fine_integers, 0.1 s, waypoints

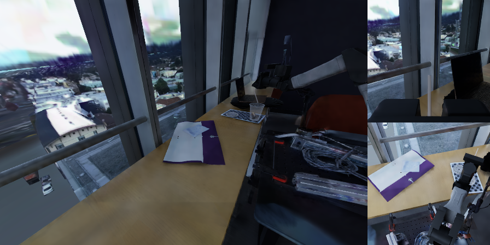R 487 -407 257, 76 -64 7, -64 -76 -1, 3. Camera 350 599 412, 56 -72 -41, -81 -59 -7
48650,-40734,25704,17443,-6424,18726,323

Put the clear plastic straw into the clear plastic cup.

48207,-41814,19688,17891,-6640,18360,0
